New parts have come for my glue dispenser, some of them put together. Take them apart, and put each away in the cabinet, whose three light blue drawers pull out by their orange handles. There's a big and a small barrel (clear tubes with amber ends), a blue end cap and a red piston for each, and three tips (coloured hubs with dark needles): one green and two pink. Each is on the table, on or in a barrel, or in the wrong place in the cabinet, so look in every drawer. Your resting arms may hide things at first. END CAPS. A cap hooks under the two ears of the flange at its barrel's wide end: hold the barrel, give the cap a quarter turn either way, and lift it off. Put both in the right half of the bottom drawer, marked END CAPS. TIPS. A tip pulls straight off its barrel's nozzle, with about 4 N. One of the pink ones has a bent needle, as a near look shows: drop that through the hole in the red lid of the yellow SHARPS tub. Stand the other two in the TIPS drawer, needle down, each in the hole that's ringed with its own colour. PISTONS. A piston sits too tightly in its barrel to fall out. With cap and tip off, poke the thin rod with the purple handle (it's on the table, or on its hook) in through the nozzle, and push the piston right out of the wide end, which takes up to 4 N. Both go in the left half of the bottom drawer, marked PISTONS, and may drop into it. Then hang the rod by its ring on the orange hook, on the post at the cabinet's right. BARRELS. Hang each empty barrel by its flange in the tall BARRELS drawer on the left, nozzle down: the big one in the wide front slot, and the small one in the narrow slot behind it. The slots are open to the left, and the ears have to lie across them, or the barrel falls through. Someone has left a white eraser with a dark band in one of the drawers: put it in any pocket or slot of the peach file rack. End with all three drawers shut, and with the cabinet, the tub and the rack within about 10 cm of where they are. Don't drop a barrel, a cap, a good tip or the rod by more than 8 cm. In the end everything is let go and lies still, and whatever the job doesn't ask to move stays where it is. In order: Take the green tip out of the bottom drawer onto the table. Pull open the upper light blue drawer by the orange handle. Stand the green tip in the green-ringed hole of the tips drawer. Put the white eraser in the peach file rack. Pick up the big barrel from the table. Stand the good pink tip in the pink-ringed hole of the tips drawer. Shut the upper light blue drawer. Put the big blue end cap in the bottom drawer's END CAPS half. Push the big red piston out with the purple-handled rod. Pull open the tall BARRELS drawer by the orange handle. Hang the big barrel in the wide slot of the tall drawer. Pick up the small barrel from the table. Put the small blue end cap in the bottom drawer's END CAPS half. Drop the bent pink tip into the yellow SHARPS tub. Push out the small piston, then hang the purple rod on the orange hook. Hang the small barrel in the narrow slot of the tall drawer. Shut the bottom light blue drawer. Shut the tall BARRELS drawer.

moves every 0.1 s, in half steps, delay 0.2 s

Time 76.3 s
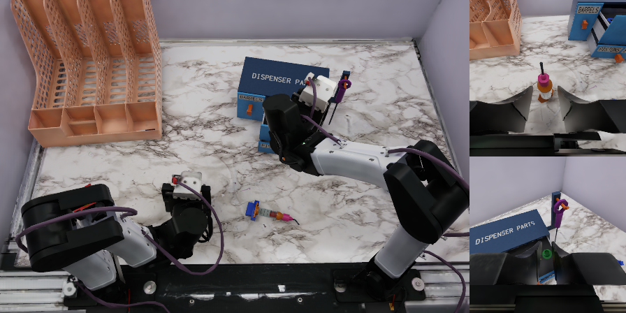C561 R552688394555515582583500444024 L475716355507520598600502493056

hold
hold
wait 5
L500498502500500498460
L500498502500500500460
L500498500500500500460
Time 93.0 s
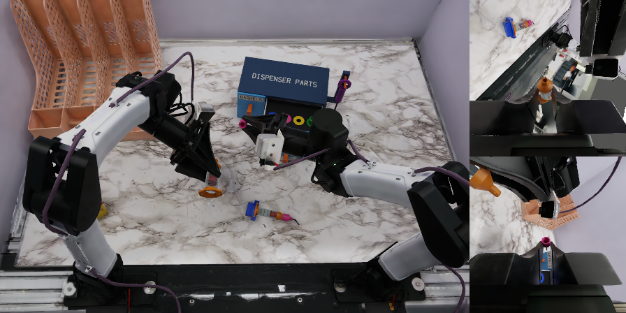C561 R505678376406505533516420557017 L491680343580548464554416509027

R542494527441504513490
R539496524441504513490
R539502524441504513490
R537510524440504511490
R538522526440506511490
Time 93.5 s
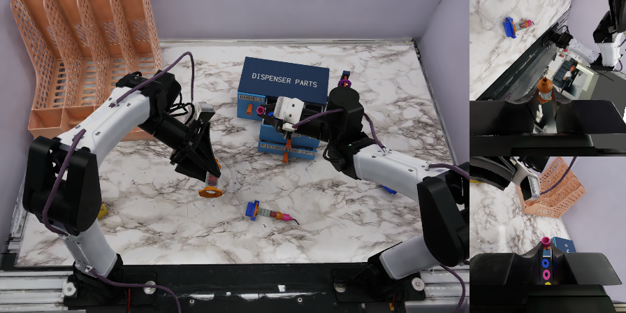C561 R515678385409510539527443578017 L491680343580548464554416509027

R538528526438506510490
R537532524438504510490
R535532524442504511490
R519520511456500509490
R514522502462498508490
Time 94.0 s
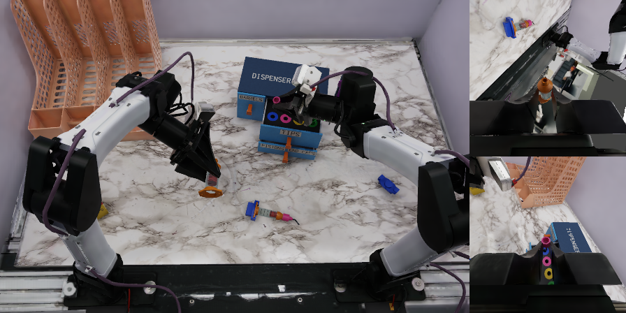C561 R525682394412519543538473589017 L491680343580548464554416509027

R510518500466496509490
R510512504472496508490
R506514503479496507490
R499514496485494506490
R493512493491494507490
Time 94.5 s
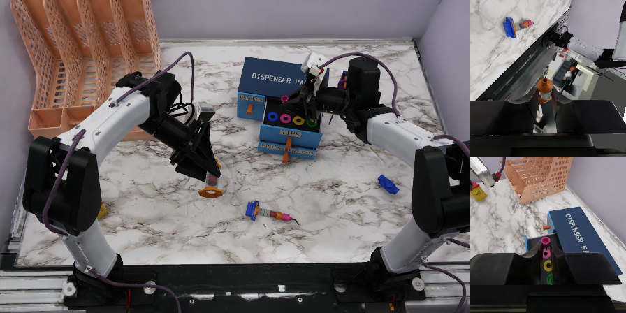C561 R531688398414526543543493590017 L491680343580548464554416509027

R493510493493494507490
R495504495495494505490
R493506495499492506490
R493510493499492506490
R491508493501492506490
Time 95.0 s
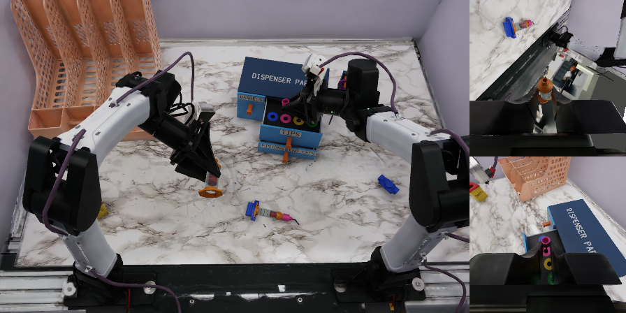C561 R531691399414528542544499590017 L491680343580548464554416509027

R491506491501492506490
R492504489501492504490
R492504487499492504490
R492506487497492504490
R492506487497494504490
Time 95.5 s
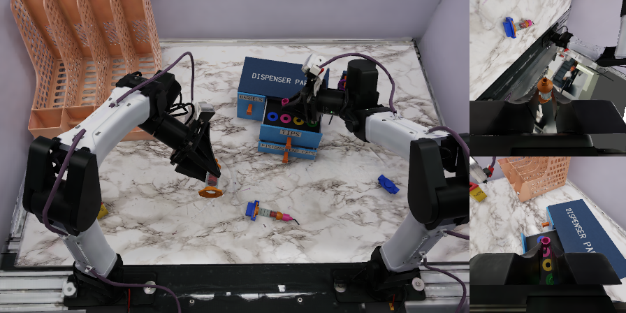C561 R531692400414527542543498590017 L491680343580548464554416509027

R494506487497494504490
R495504491
R497500495
hold
hold
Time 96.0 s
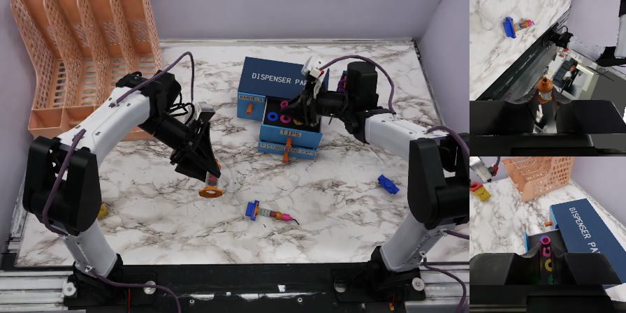C561 R530693398412526540541500591017 L491680343580548464554416509027

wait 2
R502502502
R504502503
R504508503
R506514503
R504512503
R504516501
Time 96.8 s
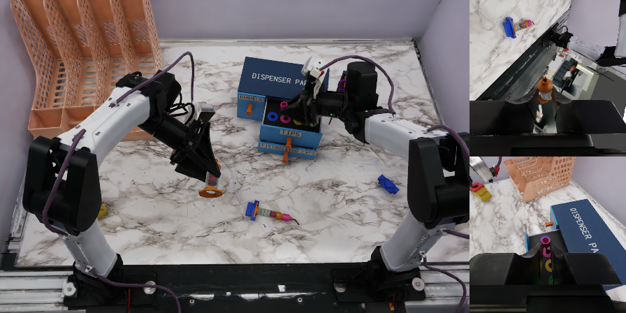C561 R530693398412526539540500591017 L491680343580548464554416509027

R502516500
R502514500
R502514500
R502512502
R502506502
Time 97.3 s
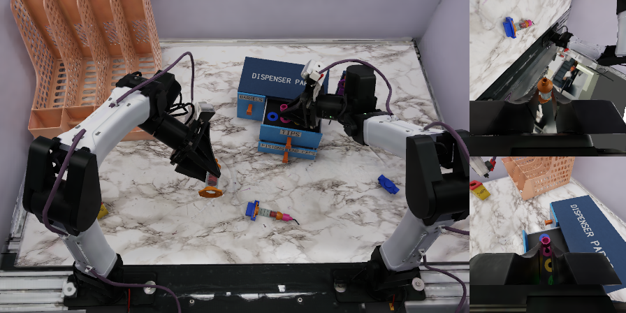C561 R531696398412526539541501591017 L491680343580548464554416509027

R502504500
hold
hold
hold
hold
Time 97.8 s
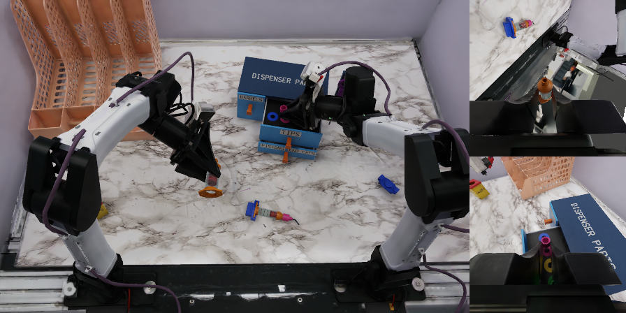C561 R531697398412526539541501591017 L491680343580548464554416509027

hold
R502500500
R502500500
R500500502
R500502500
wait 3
R500500502500500500514
R500500502500500500508
R500500502500500500507
hold
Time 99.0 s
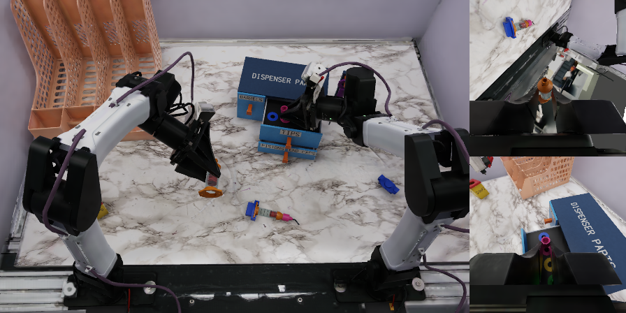C561 R531697398412526539541500591021 L491680343580548464554416509027

hold
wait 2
R509488497
R517480493
R526468488
R533458483
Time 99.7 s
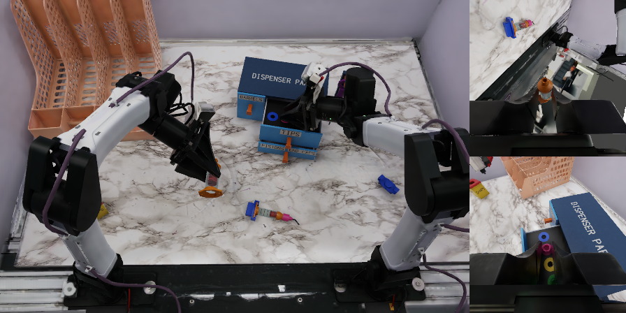C561 R531698398412526539541501591025 L491680343580548464554416509027

R523456481
R510460485
R500472488
R497480491
R499480494
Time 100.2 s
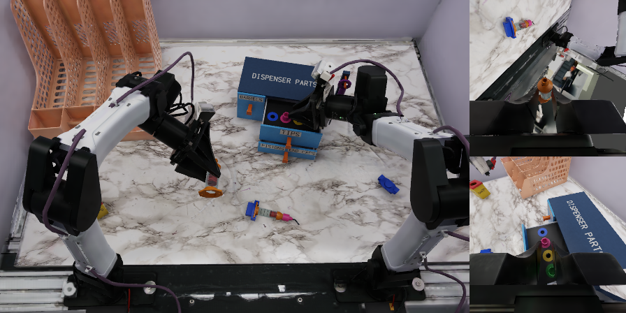C561 R536695397412526540542501591025 L491680343580548464554416509027

R499480494
R499478496
R498478500
R498484502
R497492504
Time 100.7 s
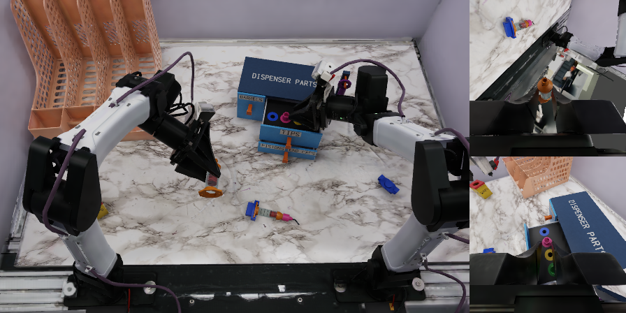C561 R536694396412527539541502591025 L491680343580548464554416509027

hold
hold
hold
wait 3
R503498492500504500476
R508494485500508500476
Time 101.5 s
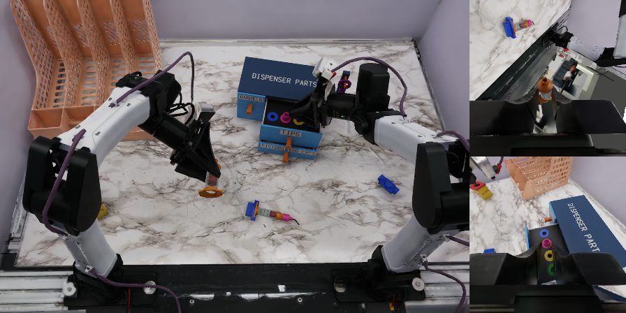C561 R536692396412526540541500591025 L491680343580548464554416509027

R516486462498520498486
R523482441496530497500
R529488430492540497500
R531492434492548497500
R527512444488552498500
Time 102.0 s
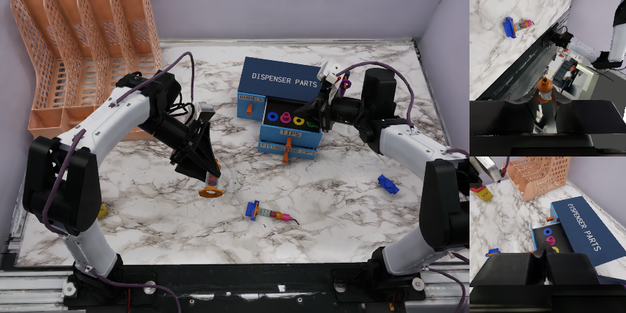C561 R538687390415525546547498588000 L491680343580548464554416509027

R526532451484556498500
R526546466482558497500
R526554474482560497500
R527562484482562497500
R528568490484564498500
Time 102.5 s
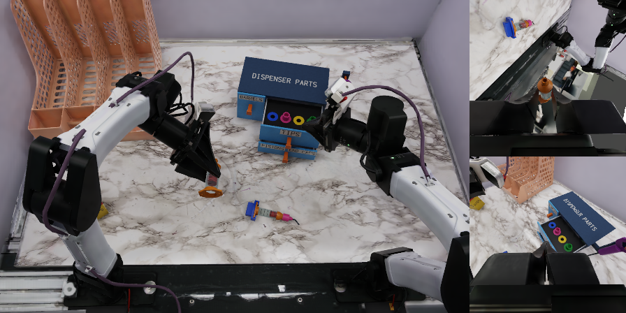C561 R540684378428526565566497575000 L491680343580548464554416509027

R526576502486564498500
R526578512490564498500
R525576524494562499500
R521574534498560500500
R524562542500552500500
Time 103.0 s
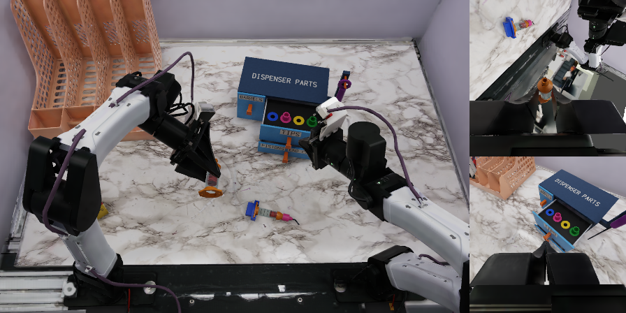C561 R540694374448533578583501555000 L491680343580548464554416509027

R525546546504544501500
R531522558508534503500
R529508561510524504500
R529496575509516506500
R528482591511514506500
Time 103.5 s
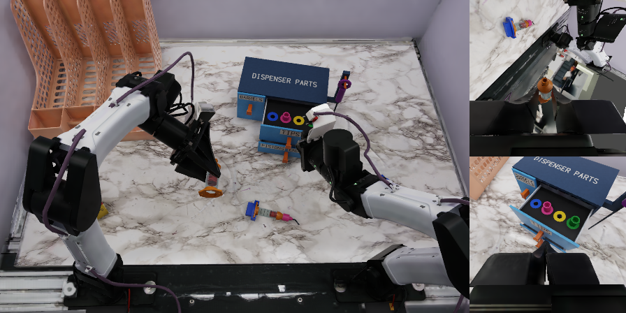C561 R541706379465539585593499538000 L491680343580548464554416509027

R523478599511508506500
R521478600514506504500
R520478594514504502500
R519478586514504502500
R517478573514502502500
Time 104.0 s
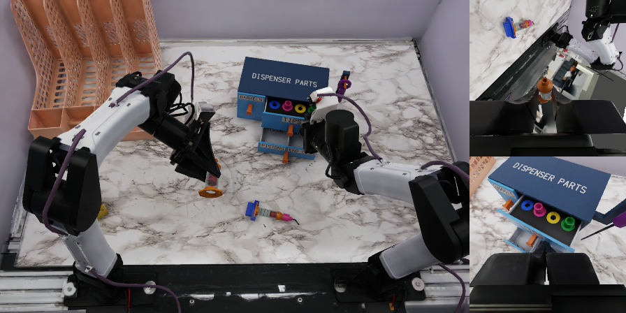C561 R545708393469540586594501533000 L491680343580548464554416509027

R516478567514504500500
R514480555512504500500
R513480547512504500500
R511482534512504500500
R512488526510506500500
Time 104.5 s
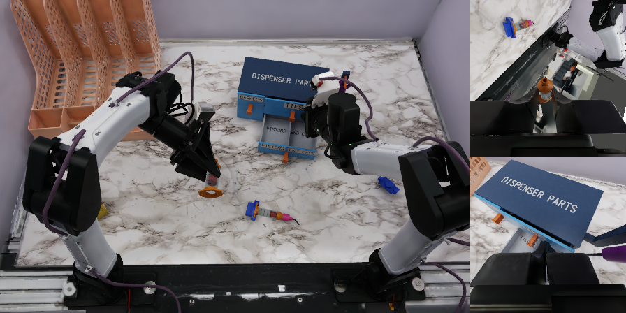C561 R546707404469538587594501533000 L491680343580548464554416509027

R512488524510506500500
R512488524510508500500
R512484514510508500500
R510478504510508500500
R506472489510508500500
R503468478510508500500
R505466470510508500500
R505476466506508501500
R504496464
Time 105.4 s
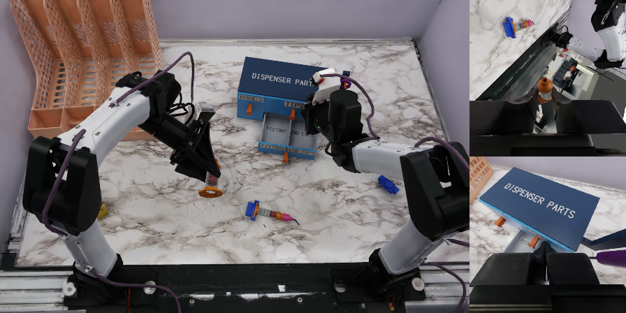C561 R546703404468536588594501534000 L491680343580548464554416509027

R505512470496506499500
R505518468494506499500
R503518466494506499500
R504516464494506499500
R502514464494506499500
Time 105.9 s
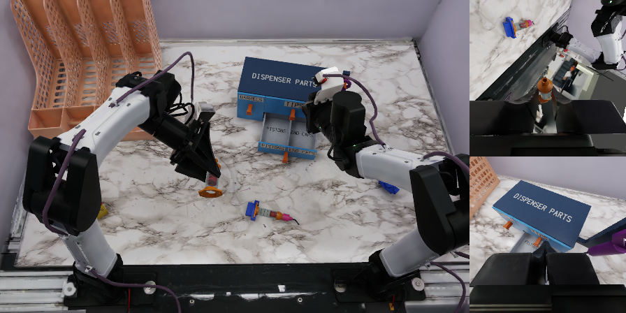C561 R546698402468532589594500533000 L491680343580548464554416509027

R505516470494506499500
R506520475492506499500
R508524477492506499500
R507526479492506499500
R507522481494506499500
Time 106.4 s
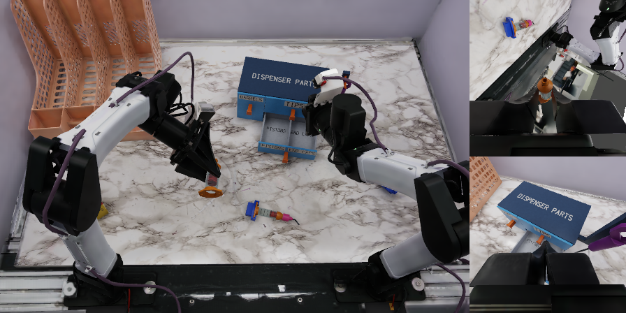C561 R545697399468531590594499534000 L491680343580548464554416509027

R507522481494506501500
R507518483494504501500
R504510490
R503502496
hold
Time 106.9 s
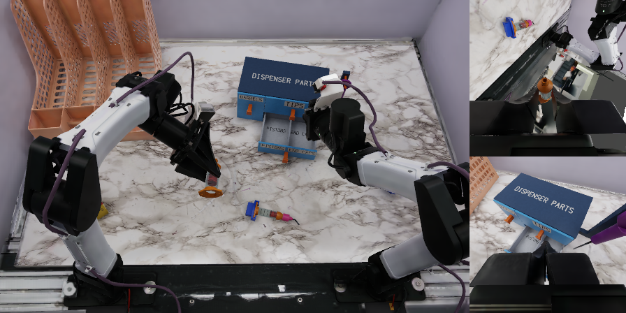C561 R546700397470534589595500532000 L491680343580548464554416509027

hold
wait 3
R509504493498498498540
R518506487495496495540
R541512470489490492540
R559516457485486490513
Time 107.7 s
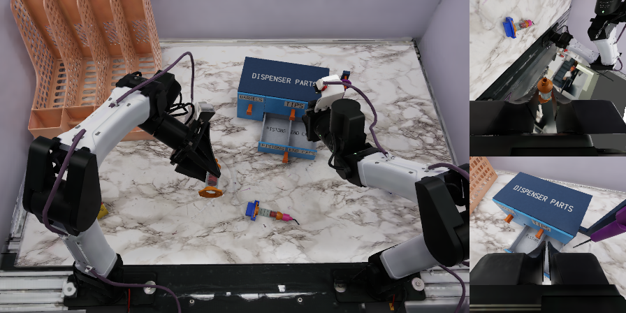C561 R546700396471535589595500531022 L491680343580548464554416509027

R557518462485486490509
R554524456483480489500
R548532451480476489500
R553536446478474488500
R560534441476476486500
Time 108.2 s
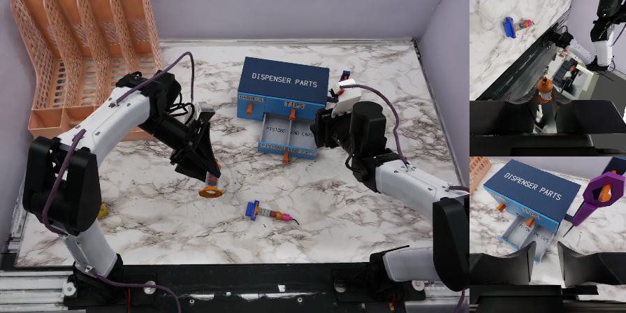C561 R557700390470541586594499534050 L491680343580548464554416509027

R554534438476472488500
R555536436476470488500
R557536434473470490500
R555534432473468490500
R553526433475468490500
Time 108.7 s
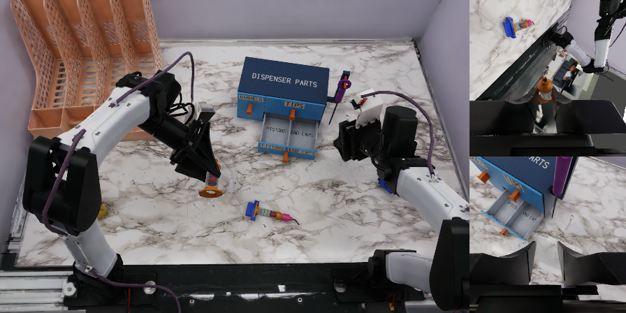C561 R571705381468553578591496540050 L491680343580548464554416509027

R554514438479468491500
R556506442483466493500
R553506446483466493500
R529504460488472498500
R518508462486472500500
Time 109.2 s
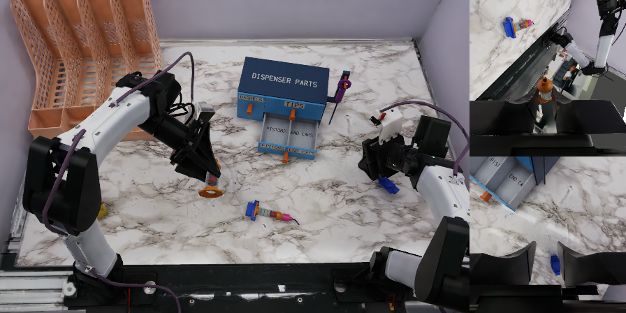C561 R586710370466567566587496549050 L491680343580548464554416509027

R515506466488474502500
R525502471490478502500
R524502475491482505500
R514500478493482505500
R504498485495484507500
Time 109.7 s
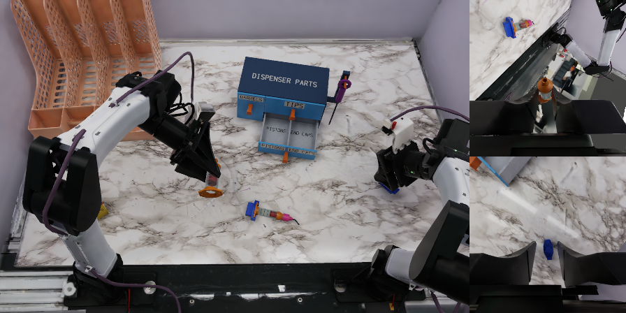C561 R593713363464574557582496557050 L491680343580548464554416509027

R504494490497486508500
R503494492499490508500
R505494493499490508500
R505494493498492510500
R507494495496492510500
